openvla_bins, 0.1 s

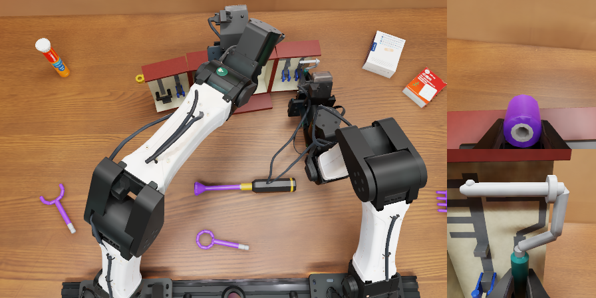R 198 -176 925, -9 -91 40, 100 -8 4, 10. L 15 -216 803, -9 -54 84, 99 -11 4, 26. Camera 919, 0 -32 -95

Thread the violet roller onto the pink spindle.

128 127 128 128 127 128 0 128 128 128 128 128 128 0
